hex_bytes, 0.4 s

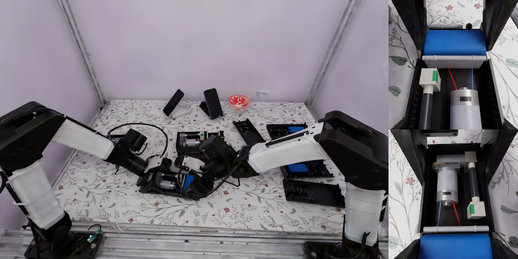R -25 600 389, -69 71 13, 19 1 98, 73. L -112 619 406, 78 61 -15, -18 -1 -98, 84. Camera 643, -1 67 74, 100 1 0

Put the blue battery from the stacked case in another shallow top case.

8FD8006CB7FE8097FE6618018008017FC7F87FD3ED
